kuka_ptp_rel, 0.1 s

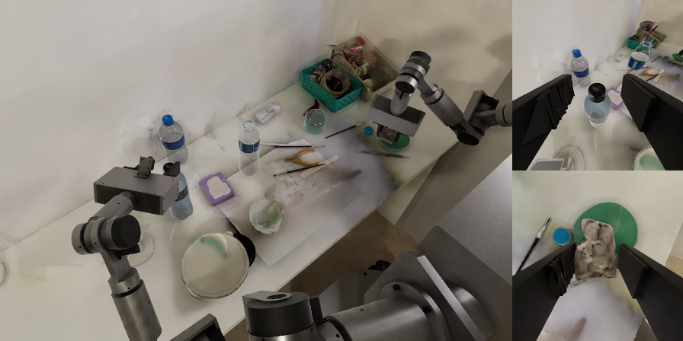R joints 127 -86 -91 -103 -1 134 89, 340 -349 68, 11 -34 -93, -94 -33 1, 49. L joints 56 80 -108 -104 -52 83 23, 528 319 259, 55 -67 -50, -78 -63 0, 57. Camera -4 467 952, 45 -36 -81, -63 -78 0

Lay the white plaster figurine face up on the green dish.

R: PTP_REL {A1 -1.36, A2 0.06, A3 1.45, A4 1.28, A5 -0.01, A6 -1.34, A7 1.48}
R: GRIP(37.3)
L: GRIP(56.0)
